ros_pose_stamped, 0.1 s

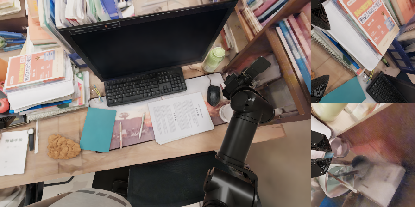R 624 -473 99, 55 -37 -75, -58 -81 -2, 12. L 267 445 234, 50 -22 -83, -38 -92 2, 92. Camera 250 -125 780, 25 4 -97, 18 -98 1
right_pose: {position: {x: 0.6237, y: -0.4730, z: 0.0987}, orientation: {x: 0.889, y: -0.289, z: 0.341, w: 0.099}}
right_gripper: {position: 0.0123}
left_pose: {position: {x: 0.2665, y: 0.4452, z: 0.2341}, orientation: {x: 0.940, y: -0.185, z: 0.281, w: 0.064}}
left_gripper: {position: 0.0924}

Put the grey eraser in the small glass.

right_pose: {position: {x: 0.6635, y: -0.4813, z: 0.0909}, orientation: {x: 0.898, y: -0.256, z: 0.344, w: 0.101}}
right_gripper: {position: 0.0000}
